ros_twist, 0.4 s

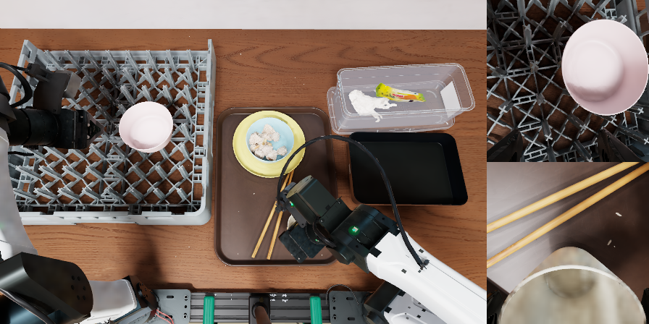R 168 -94 76, 18 18 -97, 68 -73 -1, 91. L 333 338 222, 40 -28 -87, -19 -96 22, 50. Camera 63 33 793, 33 0 -94, 1 -100 0

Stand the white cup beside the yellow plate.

right_twist: {linear: {x: -0.001, y: 0.001, z: -0.001}, angular: {x: 0.00, y: 0.00, z: 0.01}}
right_gripper: {position: 0.092}
left_twist: {linear: {x: -0.001, y: 0.001, z: 0.002}, angular: {x: 0.00, y: 0.01, z: -0.01}}
left_gripper: {position: 0.050}
